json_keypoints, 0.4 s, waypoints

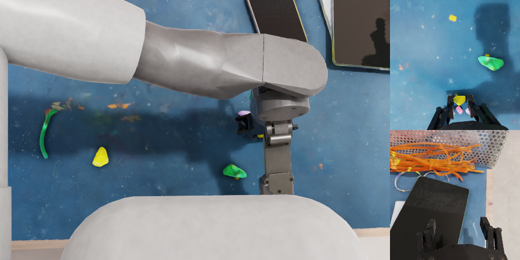R 474 -324 112, 79 23 -57, 27 -96 -1, 72. L 251 -59 21, -9 -1 -100, -10 100 0, 23. Camera 125 10 858, 15 5 -99, 2 -100 -4
{"right": {"points": [379.4, -351.2, 180.4, 461.8, -279.3, 112.9, 486.6, -368.3, 111.5]}, "left": {"points": [262.1, -57.9, 140.1, 249.3, -37.5, 20.6, 253.5, -79.8, 20.5]}}

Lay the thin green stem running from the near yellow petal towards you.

{"left": {"points": [261.6, -53.2, 165.6, 248.9, -34.5, 46.1, 252.7, -73.5, 46.0]}}
